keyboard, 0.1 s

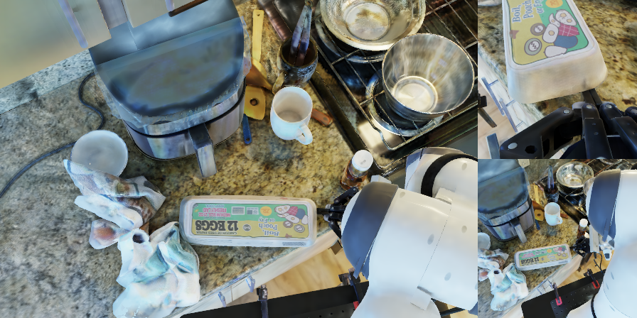R 179 1272 310, -81 55 22, 26 -1 97, 1. Camera 1284, 0 95 32, 100 0 0

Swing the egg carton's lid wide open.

> r6
